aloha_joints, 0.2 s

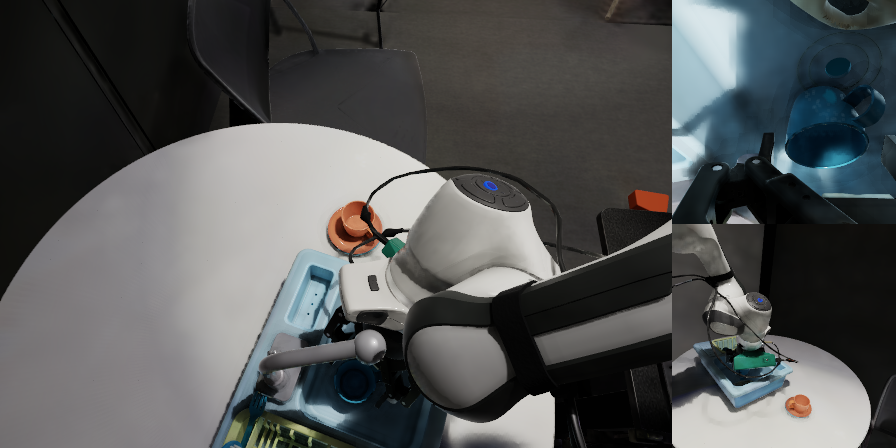R joints -9 29 10 -120 55 157 -103, 629 45 80, 28 40 -88, -81 59 1, 75. Camera 652 127 721, 4 -45 -89, -100 -10 0
[-0.158, 0.510, 0.182, -2.088, 0.956, 2.740, -1.800, 0.89]

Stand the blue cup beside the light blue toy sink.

[-0.159, 0.536, 0.188, -2.067, 0.960, 2.752, -1.814, 0.89]
